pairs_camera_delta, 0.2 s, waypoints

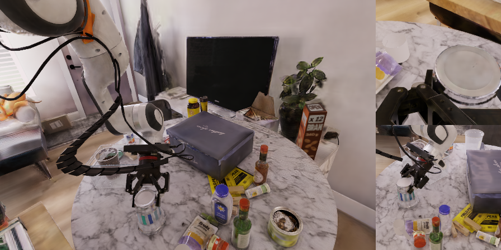R -128 250 567, 3 87 -48, -100 6 5, 73. Camera 573, -7 -88 -47

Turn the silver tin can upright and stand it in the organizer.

position x=+5 y=-15 z=-15 rotation rx=+12.6 ry=-3.9 rz=-1.0 grip=-1
